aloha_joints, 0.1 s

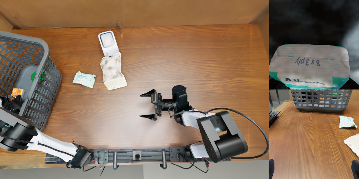R joints 15 94 20 42 -69 -30, 226 -22 109, 5 98 -18, 100 -5 -2, 97. L joints 57 123 90 -47 -26 92, 185 651 44, -28 37 -89, -56 -81 -17, 49. Camera 52 18 902, 31 -1 -95, -2 -100 0
[0.987, 2.155, 1.565, -0.816, -0.448, 1.601, 0.50, 0.266, 1.647, 0.353, 0.735, -1.208, -0.521, 0.97]

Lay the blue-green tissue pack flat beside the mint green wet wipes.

[0.978, 2.145, 1.623, -0.886, -0.438, 1.580, 0.46, 0.266, 1.647, 0.353, 0.735, -1.205, -0.521, 0.97]
